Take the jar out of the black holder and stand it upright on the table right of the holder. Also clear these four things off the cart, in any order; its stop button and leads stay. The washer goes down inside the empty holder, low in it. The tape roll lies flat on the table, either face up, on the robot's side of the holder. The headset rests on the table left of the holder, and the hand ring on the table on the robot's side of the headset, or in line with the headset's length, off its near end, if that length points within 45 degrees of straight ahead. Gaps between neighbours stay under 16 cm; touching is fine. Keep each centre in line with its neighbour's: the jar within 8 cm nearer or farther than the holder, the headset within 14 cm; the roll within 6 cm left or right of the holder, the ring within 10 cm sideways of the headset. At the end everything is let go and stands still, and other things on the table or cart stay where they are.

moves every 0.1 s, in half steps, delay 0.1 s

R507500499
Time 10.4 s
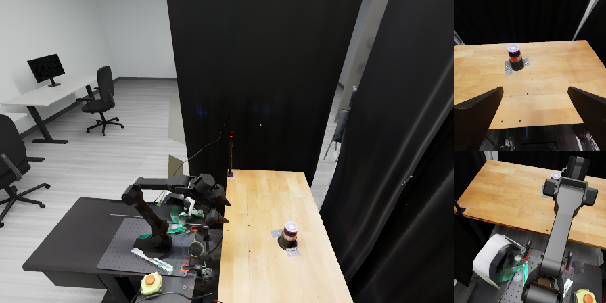C534 R498687411579561492488502401087

R527502501500498497500
R554508502499498496500
R581512503499496493500
R602518507500494490500
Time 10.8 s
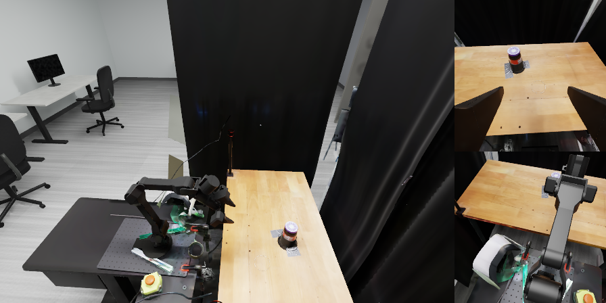C534 R505689412580560492489502401086

R617528507498494488500
R628540514498494488500
R633554517500494487500
R633566523499494486500
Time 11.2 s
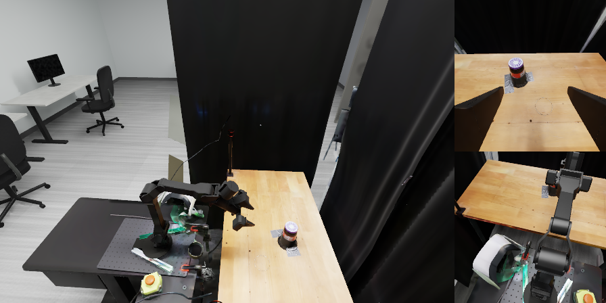C534 R529697414584554495493502400086

R628576526499494486500
R618586530499494486500
R604592531500492487500
R589592533500494487500
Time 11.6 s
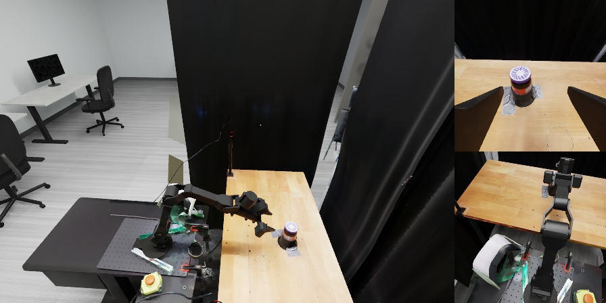C534 R553715419589546499498501400086

R574590533500494487500
R558582530500494490500
R543568524501496492500
R530550517499498493500
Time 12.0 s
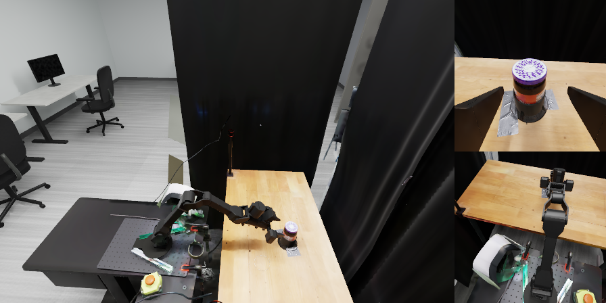C534 R566733425592540502502501400086

R516528510
R507510505
hold
hold
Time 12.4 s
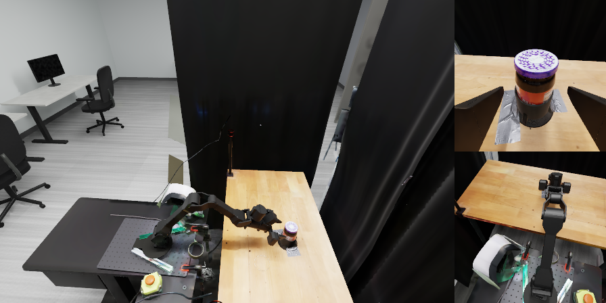C534 R569739427593538503503501400086

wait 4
R511504501
R523508499
R527510498
R527512498
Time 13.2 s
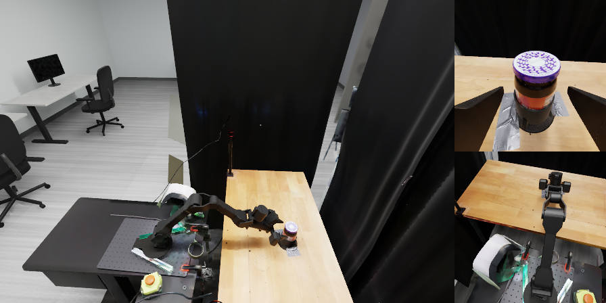C534 R573740427593538503503501400086

R526510500
R526510500
R528508500
R528510500502500499500
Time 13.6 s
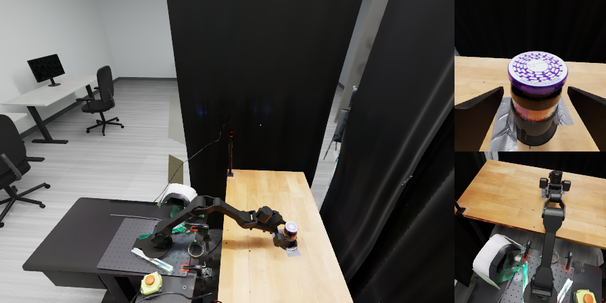C534 R577742427593538503502501400086

R527510498
R518508500
R513506500
R506504501
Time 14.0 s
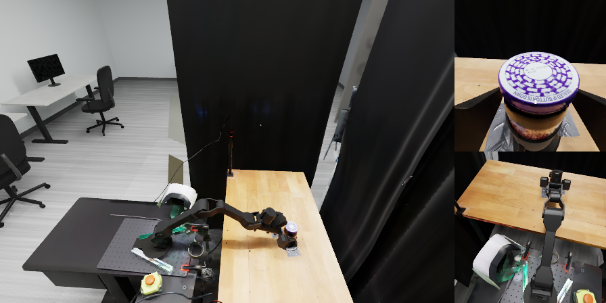C534 R582744427593537502502501400086

R503504500
R501502502500498500460
R500500500500500500460
R500500500500500500460
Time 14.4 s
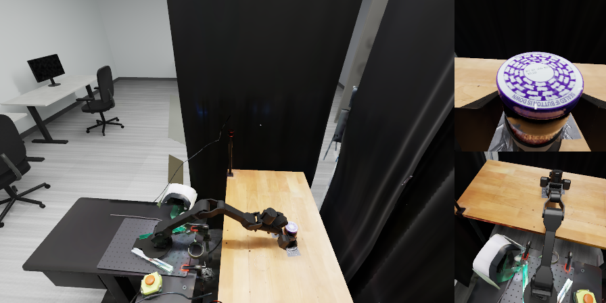C534 R583744428593537504503501400066

R500500500500500500460
R499502498500500500460
R500500497500500500460
R504488499
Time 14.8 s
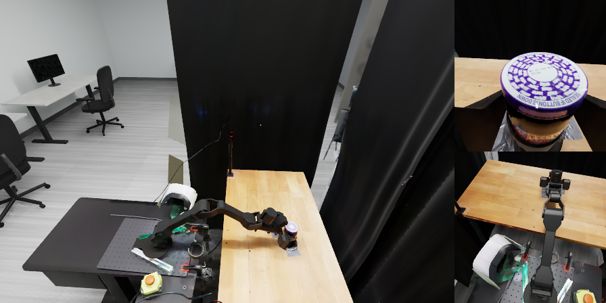C534 R582744428593537503503501400066

R507474499500500497490
R504462499
R502454499
R502432499
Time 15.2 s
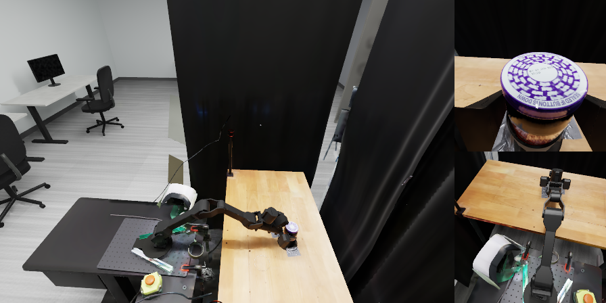C534 R583742428592539504503501400066

R503418500
R502412499
R498410501
R499420483
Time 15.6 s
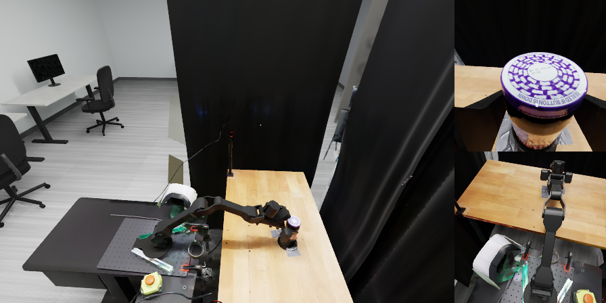C534 R583730427592539504503502400066

R499430464
R500456472
R501478492
R501488507
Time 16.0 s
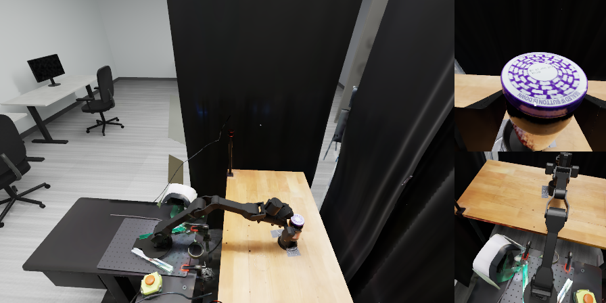C534 R584721421592538502502502400066

R501488507
R501486504
R500486500
R500490503
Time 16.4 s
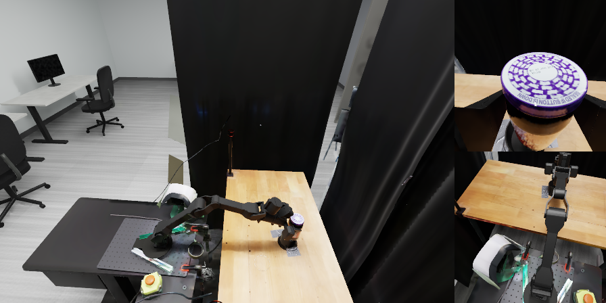C534 R584720422592538503502502400066

R500492503
hold
hold
hold
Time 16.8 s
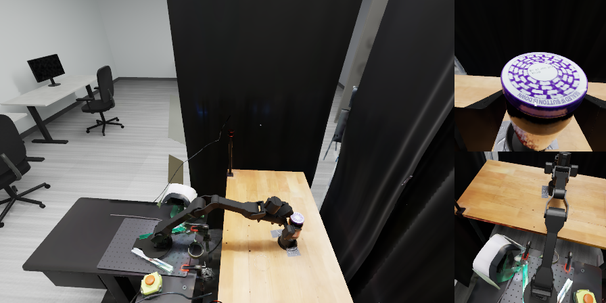C534 R584719422593537503502502400066

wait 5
R501522448500510500490
R489572330500530500490
R465610238500548500490
R468582317500534503490
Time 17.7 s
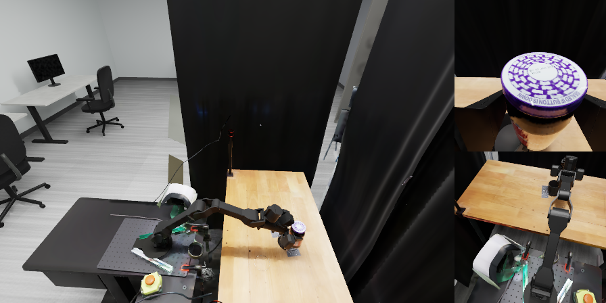C534 R582726403593536492491502400066

R471554389500522503490
R489516468502506499490
R495504491
R496504493
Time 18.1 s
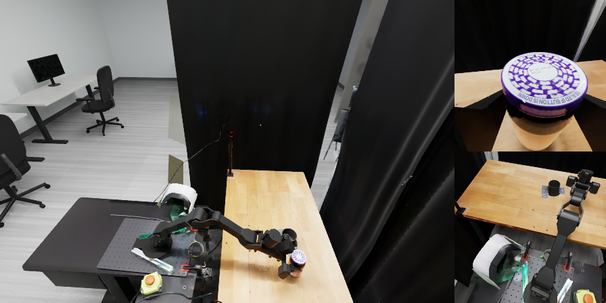C534 R577736381591537479477501403066

R500504503
R501504504
hold
hold
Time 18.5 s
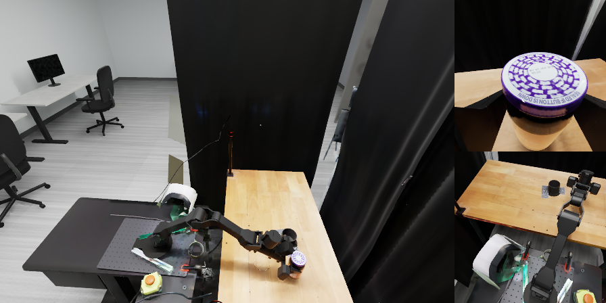C534 R577737381590537478476501403066

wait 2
R501514502
R502526499
R502530499
R501530502
R501530502
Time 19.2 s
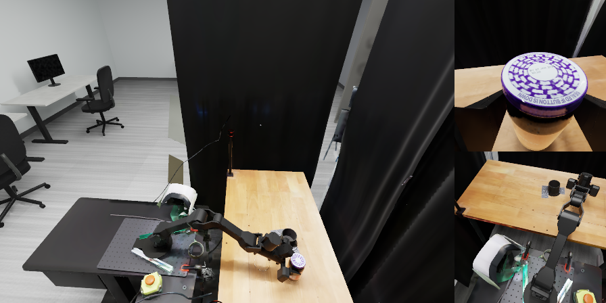C534 R577741381590537478476501403066

R502522499
R499516498
R500510500
R501506502
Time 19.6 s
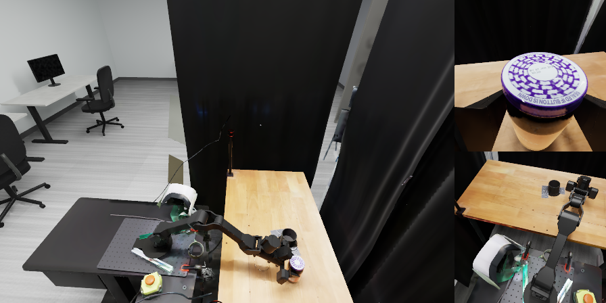C534 R577745381590537478476501403066

R500504500
R500504500498500501521
R500504500498500501521
R500500500500500500520
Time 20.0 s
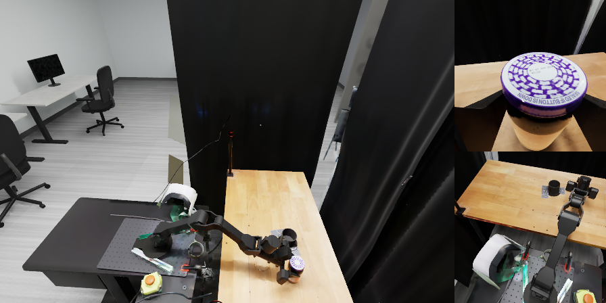C534 R578744381591536478476501403085

R500506503
R498510501
R499510498
R498504501
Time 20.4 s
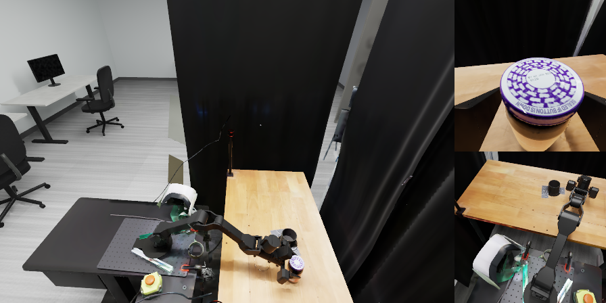C534 R578744381591536478476501403086

hold
R468480508
R437452518
R422438518
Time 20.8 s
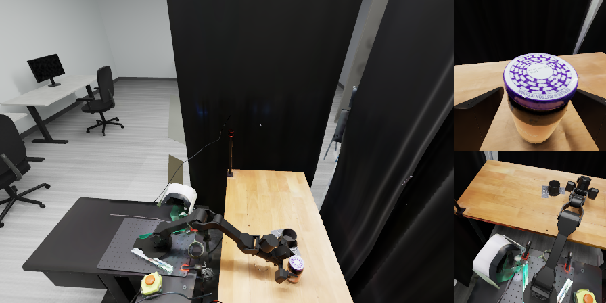C534 R573742382590537478476501403086

R420438519498500501500
R420442519
R421440521
R453464513
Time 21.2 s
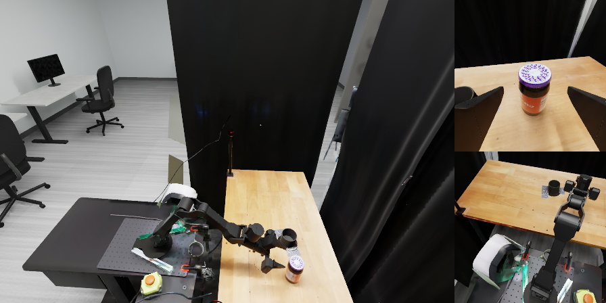C534 R556727386590537478476501403086

R485486504
hold
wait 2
R492506491501502504500
R473522470500504513500
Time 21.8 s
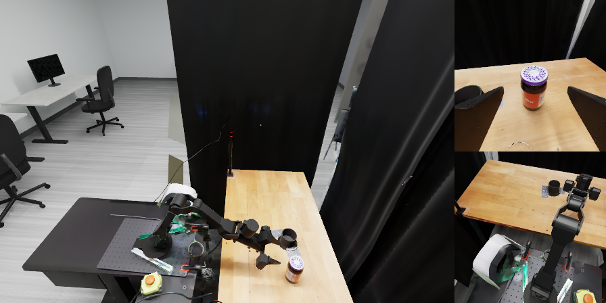C534 R554726387590537478476501403086

R443546443498510525500
R408566420496514539500
R375582409500516550500
R344590411503516557500
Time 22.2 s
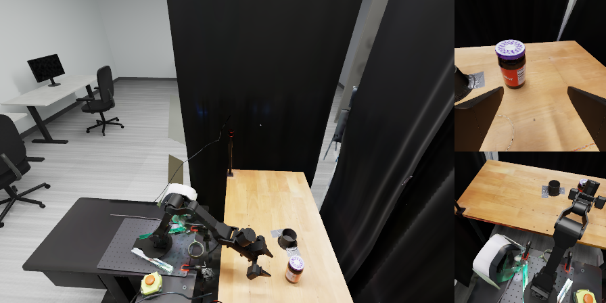C534 R540735375579554472470494405086

R317594423508516560500
R297592442513514562500
R285584465520512562500
R283572492526510559500
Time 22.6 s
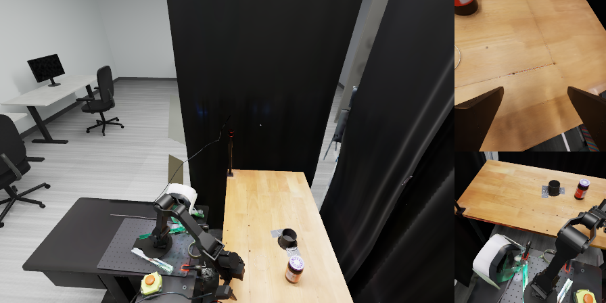C534 R497754360542586471464486408086

R292558519529508554500
R310542540531508547500
R339530553532506539500
R371520554529504528500
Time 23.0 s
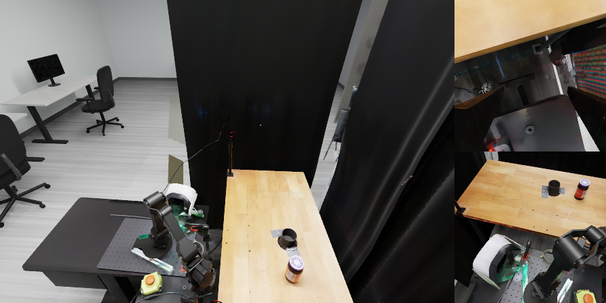C534 R458762366510599490463494407086

R408512545522504521500
R446504529513502513500
R480500511505500503500
hold
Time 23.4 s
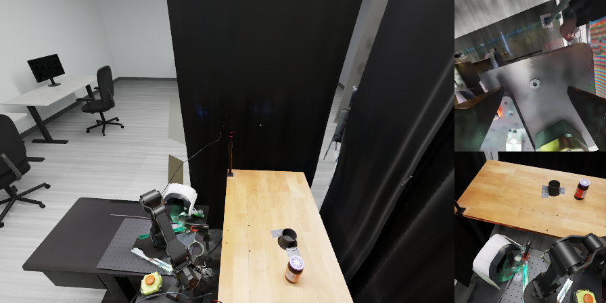C534 R446762373500600500461500408086

hold
hold
hold
R500504500500500500495
R500508500500500500495
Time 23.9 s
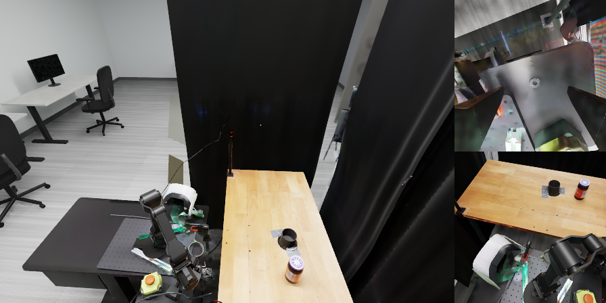C534 R446763372501600500462500408082

R500510500500500500493
R499510498500500500493
R498510501500500500493
R498508501500500500493
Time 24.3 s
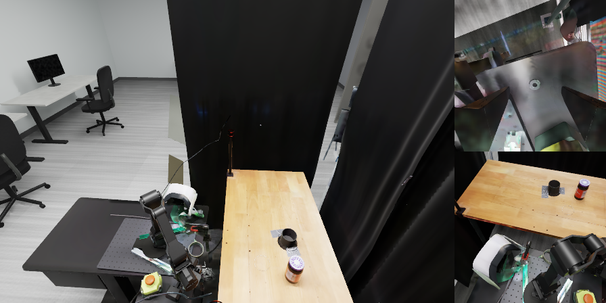C534 R446764372501600500462500408071

R498510501501500502493
R499510498500500500493
R500510500500500500493
R500510500500500500493
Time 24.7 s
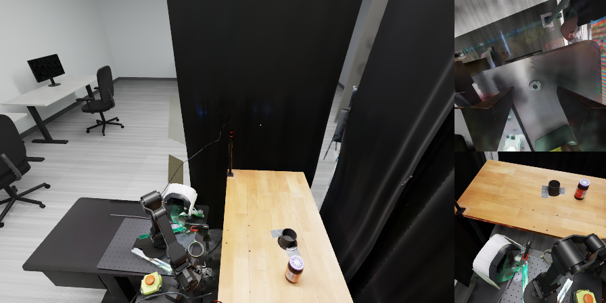C534 R446766372501600500462500408055

R498510501500500500493
R497510500500500500495
R497510500500500500493
R498510501501500502493
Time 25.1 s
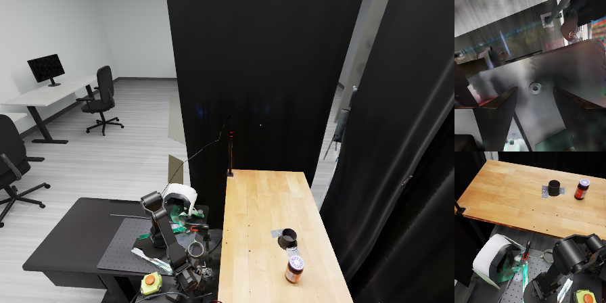C534 R445768372501600500462500408039

R500506500500500500493
R500506500500500500493
R500508500500500500495
R500506500
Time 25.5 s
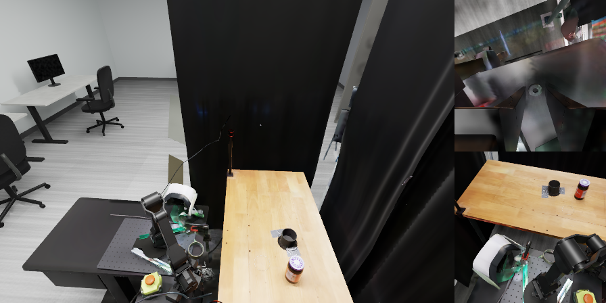C534 R445769372501600500462500408028

R500506500
R498510501
R500500500
R500500500
R502500499
R498498501
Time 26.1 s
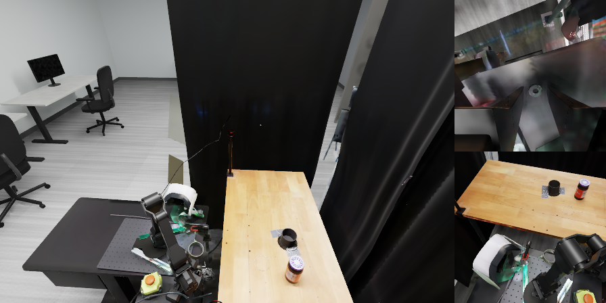C534 R445769372500600501462501408030

R500498500
hold
R500500500499500498495
R500502500499500498495
R499502498500500500493
R498502501500500500493
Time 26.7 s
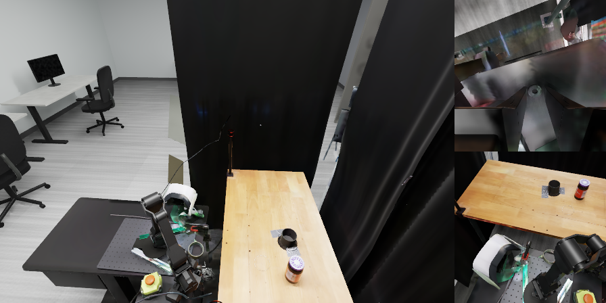C534 R445769372501600500462500408023

R500502503500500500495
R499500498498500501493
R499500498500500500495
R499500498500500500495
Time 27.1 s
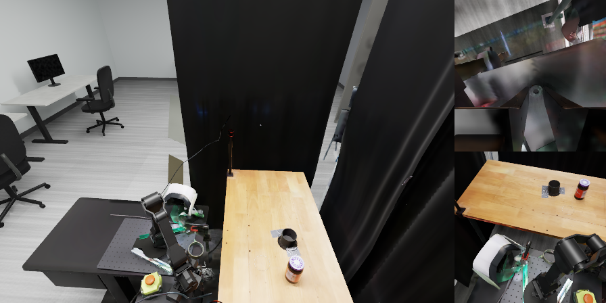C534 R446769373501600501462501407017

R505456509500500500494
R511410520500500500495
R526394541500500500495
R536404559500500500507
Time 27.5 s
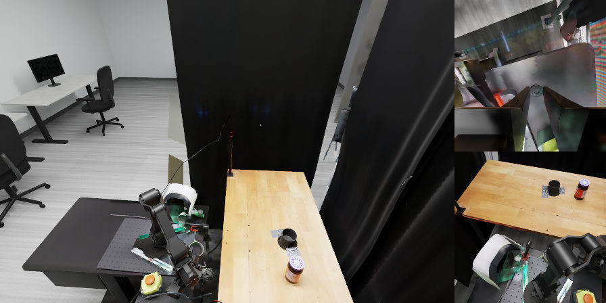C534 R447759375500600500462500407016

R541408565
R538408565
R522444536
R507480512
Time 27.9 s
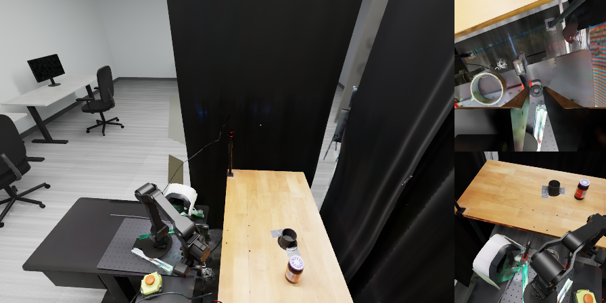C534 R455741387500600500462500407016

hold
hold
hold
R509500498499500498500
R535496489495498494500
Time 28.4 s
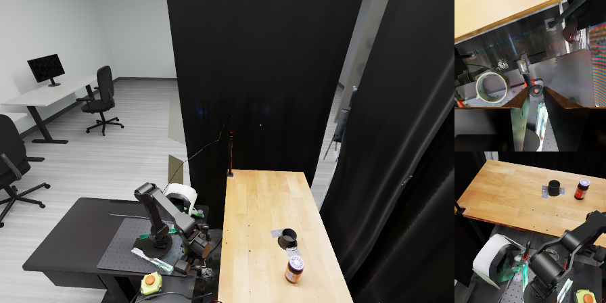C534 R455740387500600499462500407016

R572492477493494488500
R609486472490490482500
R643484472488488476500
R672486482486486470500
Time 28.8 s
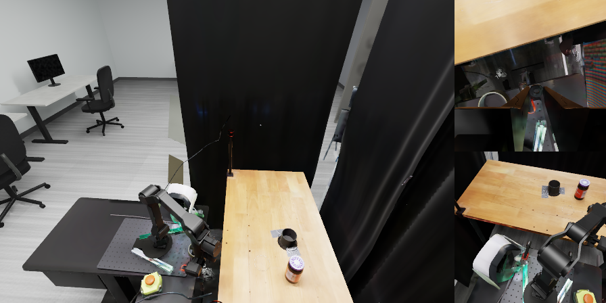C534 R475738382511599493468497405016

R696488496485484466500
R712490515488482463500
R720492537489480462500
R720494562492480460500
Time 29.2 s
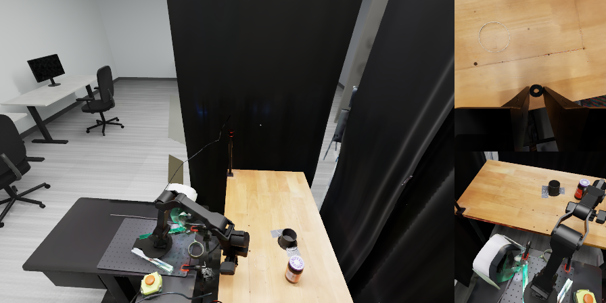C534 R511738383533594487477495403016

R711500585495480460500
R695502604498480460500
R672504614502480462500
R645506619503482466500
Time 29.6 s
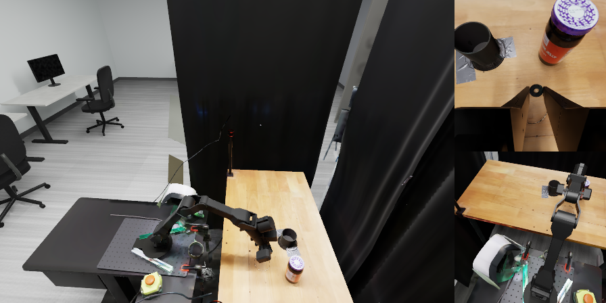C534 R551740401558581491490496401016

R615508615504484471500
R587506602505486475500
R561504577505490481500
R535500546503494487500
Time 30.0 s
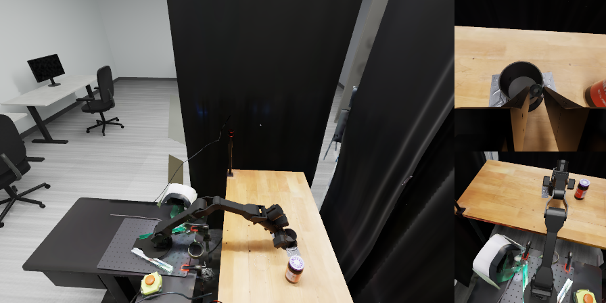C534 R574743425574567501502500400016

R515500519
R504498502
hold
hold
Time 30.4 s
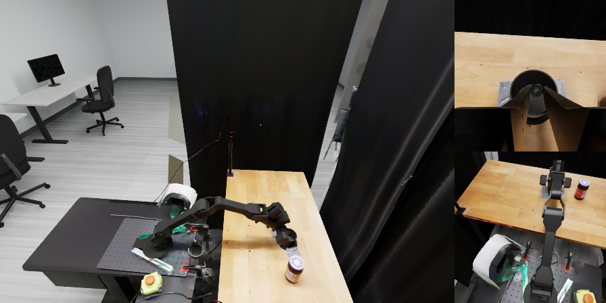C534 R576744427576565502503501400016

hold
R507508499
R516518500
R521522501500500497500
R520522502
